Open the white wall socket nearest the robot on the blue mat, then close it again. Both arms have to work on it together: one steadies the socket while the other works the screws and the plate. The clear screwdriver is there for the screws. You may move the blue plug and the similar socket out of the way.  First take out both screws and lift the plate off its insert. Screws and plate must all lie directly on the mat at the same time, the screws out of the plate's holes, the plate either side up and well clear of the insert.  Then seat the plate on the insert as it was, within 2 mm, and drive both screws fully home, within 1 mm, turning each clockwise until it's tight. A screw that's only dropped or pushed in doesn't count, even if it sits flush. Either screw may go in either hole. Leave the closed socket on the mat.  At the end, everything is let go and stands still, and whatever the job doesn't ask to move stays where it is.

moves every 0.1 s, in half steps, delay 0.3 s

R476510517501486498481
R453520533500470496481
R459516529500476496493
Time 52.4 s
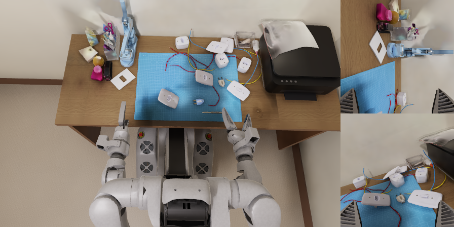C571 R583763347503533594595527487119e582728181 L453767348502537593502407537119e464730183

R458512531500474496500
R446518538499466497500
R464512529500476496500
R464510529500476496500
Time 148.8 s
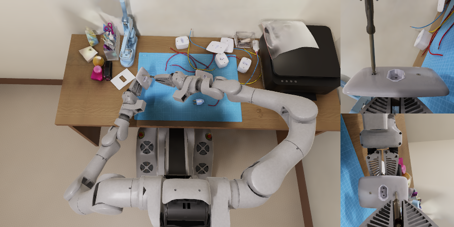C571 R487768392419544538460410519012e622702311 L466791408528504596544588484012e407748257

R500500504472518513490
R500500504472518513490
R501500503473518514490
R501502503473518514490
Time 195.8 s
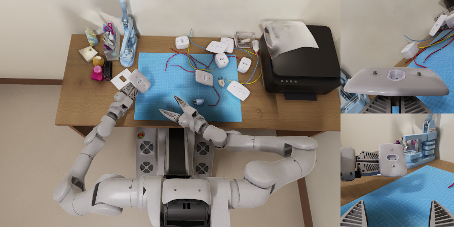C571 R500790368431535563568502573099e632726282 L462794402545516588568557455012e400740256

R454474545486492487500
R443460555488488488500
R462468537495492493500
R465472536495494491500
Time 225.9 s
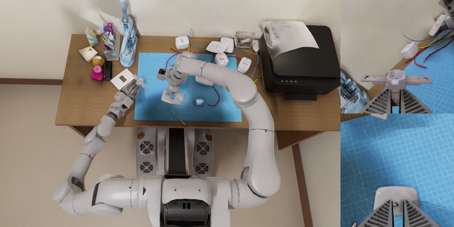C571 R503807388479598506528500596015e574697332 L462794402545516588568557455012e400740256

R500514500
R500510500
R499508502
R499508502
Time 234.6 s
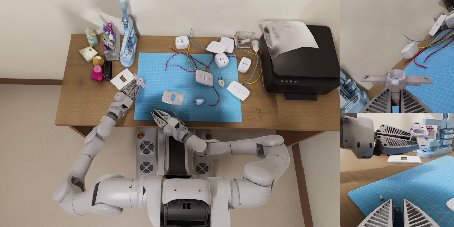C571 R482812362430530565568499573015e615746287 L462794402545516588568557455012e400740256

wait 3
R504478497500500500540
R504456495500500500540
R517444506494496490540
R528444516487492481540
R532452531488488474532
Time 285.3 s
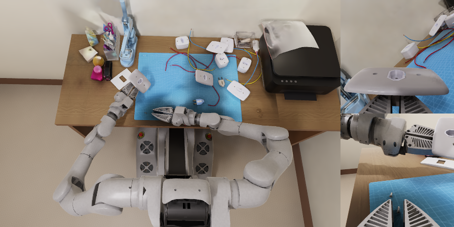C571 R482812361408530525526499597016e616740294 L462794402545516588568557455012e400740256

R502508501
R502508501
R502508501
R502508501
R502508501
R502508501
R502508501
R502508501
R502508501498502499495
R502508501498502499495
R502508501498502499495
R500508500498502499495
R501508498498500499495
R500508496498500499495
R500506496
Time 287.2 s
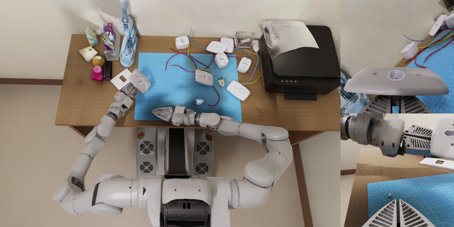C571 R482811362408529526527499596001e616740294 L462794402545516588568557455012e400740256

R503508499498500499509
R503508499
R503508499
R503508499
R503508499
R503508499
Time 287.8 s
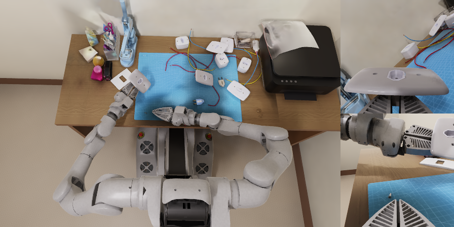C571 R482811362408529526527499596000e615740294 L462794402545516588568557455012e400740256

R503508499
R503508499
R503508499
R503508499
R503508499
R503508499
R503508499
R503508499499500497517
R503508499499500497517
R503508499501502498510
R504508502
R504508502
R504506502
R504506502
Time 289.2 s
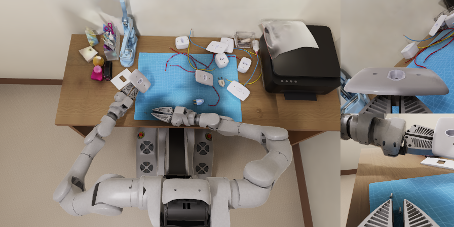C571 R482812361408529525526499596015e615741294 L462794402545516588568557455012e400740256

R504506502
R504506502
R504506502
R504506502
R504506502
R504506502
R504506502
R504506502
R504506502
R504506502
R504506502
R504506502
R504506502
R509492500
R514478498
R516480499
R513486502
R511494501
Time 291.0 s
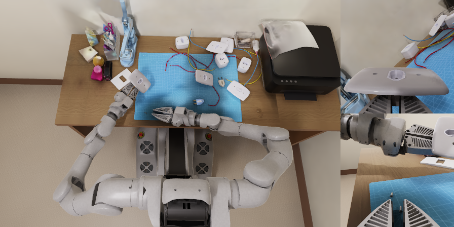C571 R483811361408530526527500596016e617740293 L462794402545516588568557455012e400740256

R510492498
R508490497
R503490499
R497492501
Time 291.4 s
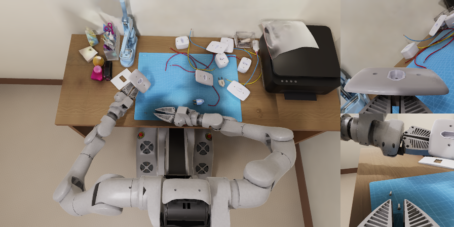C571 R486810360409531526528500596016e619738292 L462794402545516588568557455012e400740256

R497492501
R497492501
R498494499
hold
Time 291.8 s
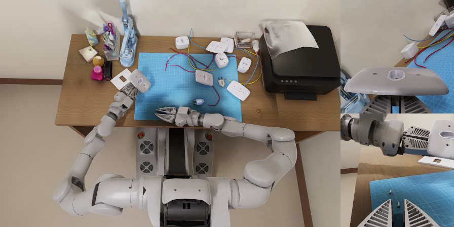C571 R487810360409531526528500596016e620737292 L462794402545516588568557455012e400740256

hold
hold
hold
R495502502501514503500
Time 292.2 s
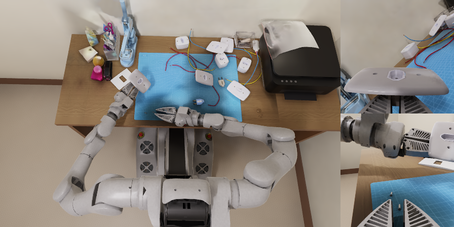C571 R486809360408530526527499596016e620738292 L462794402545516588568557455012e400740256

R489504504503528508500
R485510490501530512500
R484512488501530512500
R483510490500524509500
R485510490499516506500
R488506497500510504500
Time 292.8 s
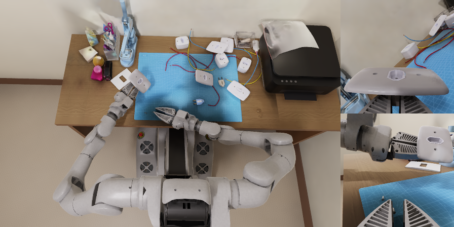C571 R485809362414524544545498589016e619741287 L462794402545516588568557455012e400740256

R494506499
R496506503
R497504505
R498504504
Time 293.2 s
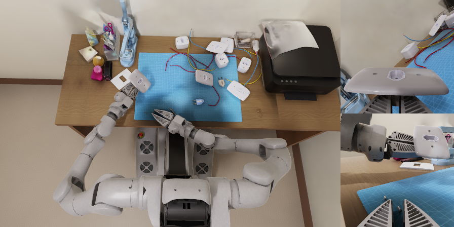C571 R483811361418521553554500584016e617746284 L462794402545516588568557455012e400740256

R499506502
R499506502
R502506501
R502506501
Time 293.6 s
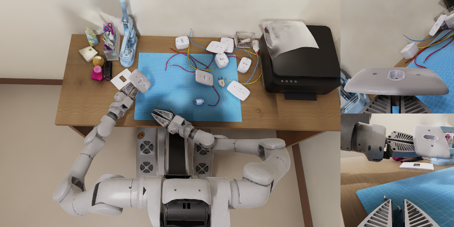C571 R482811361418520553554500584016e616747284 L462794402545516588568557455012e400740256

R502506501
R502506501
R502506501
R502506501
R502506501
R502506501
R502506501
R502506501
R502506501
R502506501
R502506501
R501502503
R499498502
R499500502
R500504504
R502506505
R502506505
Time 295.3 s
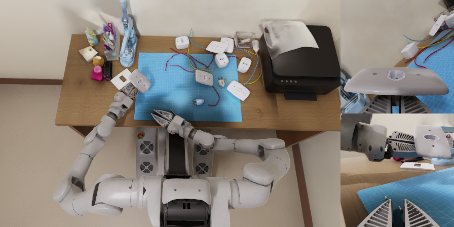C571 R482811361418520553554500584016e616747284 L462794402545516588568557455012e400740256

R503506504
R503506504
R503506504
R503506504
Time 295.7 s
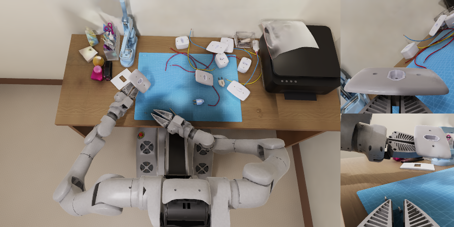C571 R482811361418520553554500584016e615747284 L462794402545516588568557455012e400740256

R503506504
R503506504
R504506502
R504506502
R501506503
R503506504
R504506502
R504506502
R502506501
R502506501500502500495
R504506502498502499495
R502506501498500499495
R502506501498500499495
R502504501499500497495
R502504501499500497495
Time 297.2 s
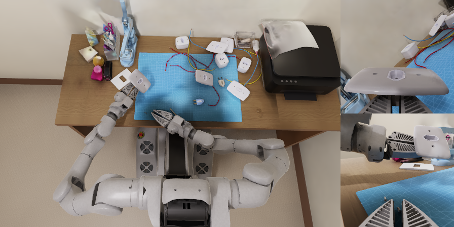C571 R482811361418520553554500584011e615748284 L462794402545516588568557455012e400740256

R502504501
R502504501
R502504501
R502504501500500500509
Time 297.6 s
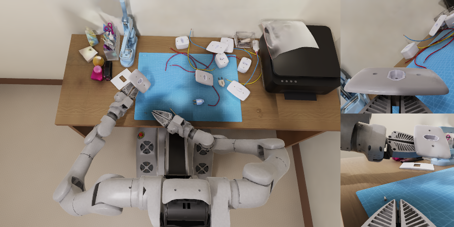C571 R482812361418520553554500584004e615748284 L462794402545516588568557455012e400740256

R503504499
R502504501
hold
hold
hold
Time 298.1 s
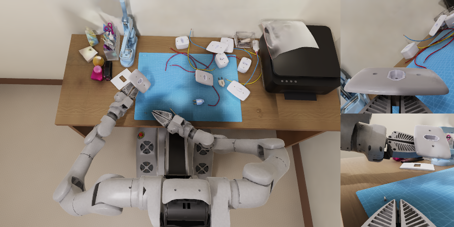C571 R482812362418520553554499584004e615748284 L462794402545516588568557455012e400740256

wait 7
R503500499
R503498499
R501494498
R500488500
R500490500
R499490502
R497492501
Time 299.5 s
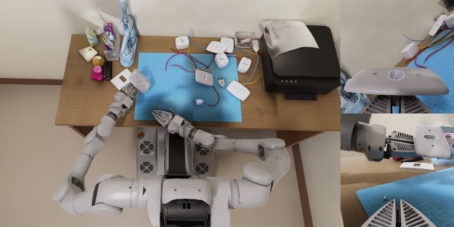C571 R482811361418521553554499584004e616747284 L462794402545516588568557455012e400740256

R497492501
R497492501
R497492501
R497492501
R498494499
R498496499
hold
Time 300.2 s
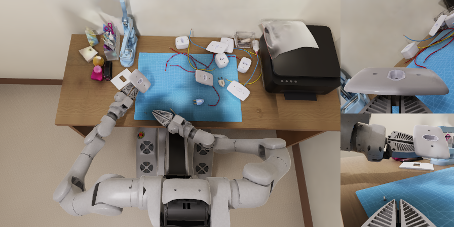C571 R482811361418521553554499584004e616747284 L462794402545516588568557455012e400740256

hold
R506492501
R513484504
R529470509
R538462509
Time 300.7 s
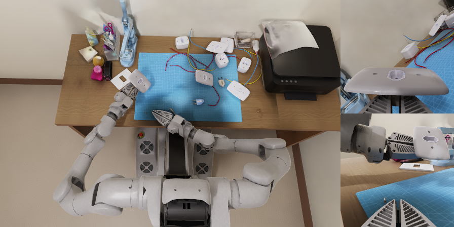C571 R482810361418521553554500584004e617746284 L462794402545516588568557455012e400740256

R539444525497502488500
R535432537494502475500
R513430546495500469500
R496444549495500464500
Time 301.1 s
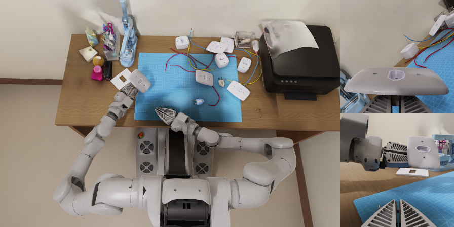C571 R487803363418522553554500584004e622741284 L462794402545516588568557455012e400740256

R481446549496500462500
R473446547498500463500
R468448543498498463500
R468450540496496462500
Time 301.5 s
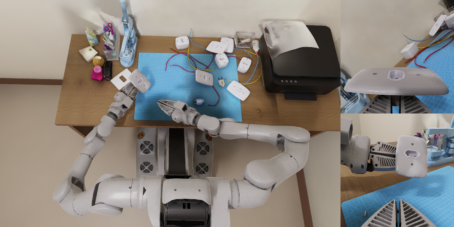C571 R490794371426544552555494583004e626727293 L462794402545516588568557455012e400740256

R468448543496498462500
R469448547497498465500
R463454544497496465500
R462458546498496463500
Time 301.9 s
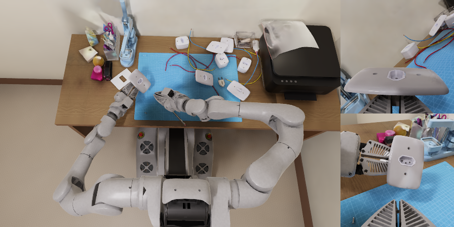C571 R485786378441565549553484584004e614716313 L462794402545516588568557455012e400740256

R459480540500494471500
R458498531504494482500
R467514517502494487500
R478512514503494490500
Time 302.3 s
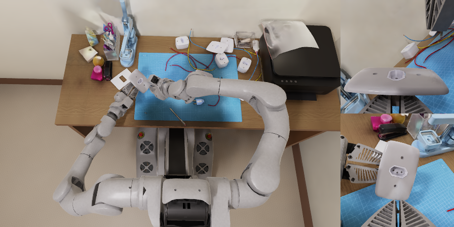C571 R481781386457578545547477585004e594704328 L462794402545516588568557455012e400740256

R486510511503496495500
R490514506
R491514505503498499500
R490514502
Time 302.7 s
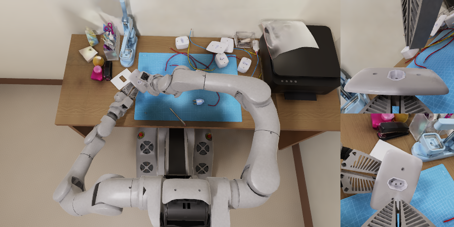C571 R474782391464582545542471586004e580701332 L462794402545516588568557455012e400740256

R493512501501496498500
R494512504
R494510504
R492510503
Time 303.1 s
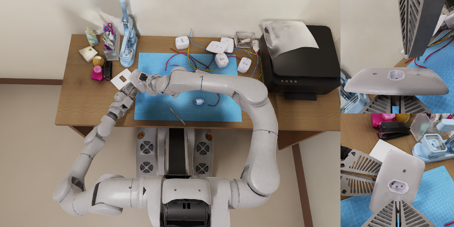C571 R472784392464581546540469586004e578701332 L462794402545516588568557455012e400740256

R495510502
R497506501
hold
hold
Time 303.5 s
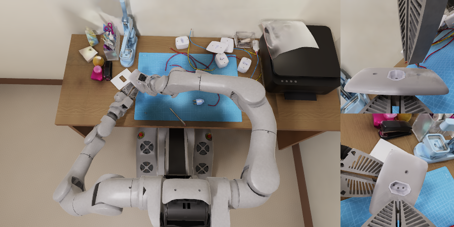C571 R471786392464581545539469587004e577702332 L462794402545516588568557455012e400740256

hold
hold
hold
hold
hold
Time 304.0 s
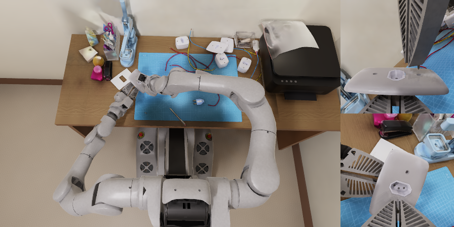C571 R471786392464581545539469587004e577702332 L462794402545516588568557455012e400740256

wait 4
L500498500
L500496500
L501496498
L501498498
hold
L495504502
L495506502
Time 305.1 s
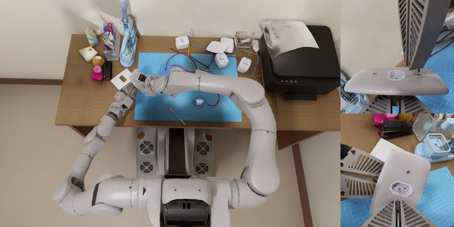C571 R471786392464581545539469587004e577702332 L463793402545516588568558455012e400740256

L495504502
L495504502
hold
hold
hold
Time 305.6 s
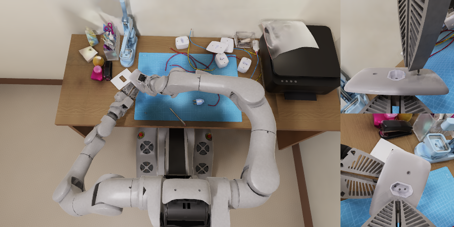C571 R471786393464581545539469587004e577702332 L463793402545516588568558455012e400740256

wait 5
L501498498
L503498499
L505496498
L505496498
L504496497
L504496497
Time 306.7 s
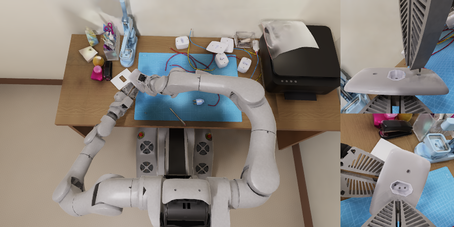C571 R471786393464581545539469587004e577702332 L463793402545516588568558455012e400740256

L504494497
L504494497
L505496498
L505496498
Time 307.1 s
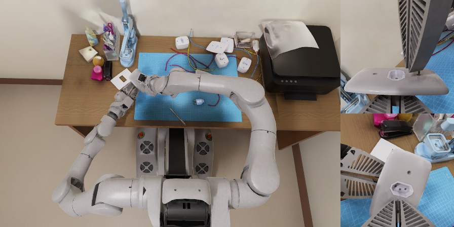C571 R471786393464581545539469587004e577702332 L463793402545516588568557455012e400740256

L503496499
hold
hold
hold
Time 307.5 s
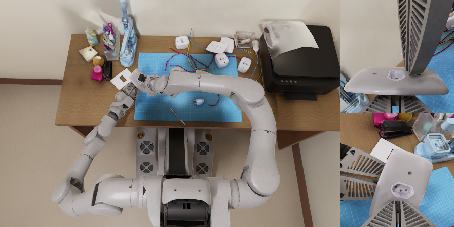C571 R471786393464581545539469587004e577702332 L464792402545516588568557455012e400739255

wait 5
R500500500502498501514
R500500500502498501510
hold
hold
hold
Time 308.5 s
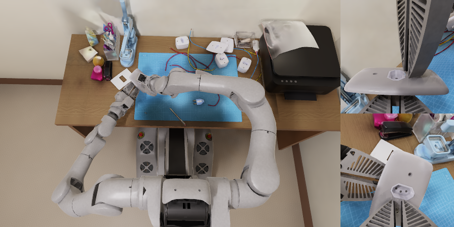C571 R471786393463581546538468587009e577702332 L464792402545516588568557455012e400739255

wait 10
R500502500494496504500
R503504499488492507500
R506504501484490510500
R508506502482486514500
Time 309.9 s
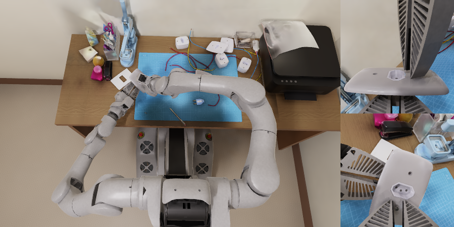C571 R471786392462581545538469587014e578702331 L464792402545516588568557455012e400739255

R510504503483488512500
R512504503487492509500
R505500507493496505500
R503500508
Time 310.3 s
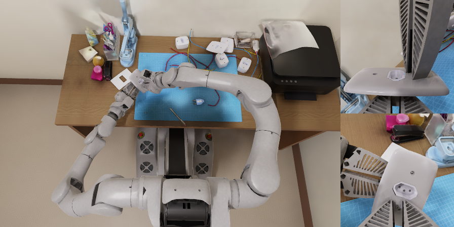C571 R471788391452582531531483593013e583702331 L464792402545517588568557455012e400739255

R501498507
R500498504
R500498504
R500498504
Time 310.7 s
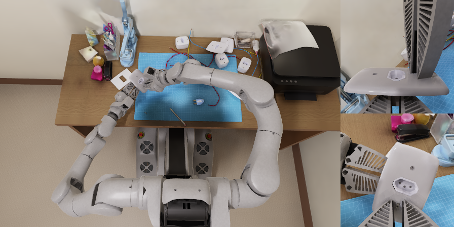C571 R472788391448582526529488595013e585702331 L464792402545517588568557455012e400739255

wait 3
R500498500500500500495
R500498500500500500495
R500500500500500500495
R500500500500500500495
hold
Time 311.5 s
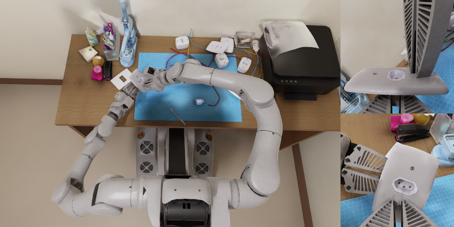C571 R472788392448582526529489595008e585702331 L464792402545517588568557455012e400739255

hold
hold
R500500500500500500509
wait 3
R500500500497504501500
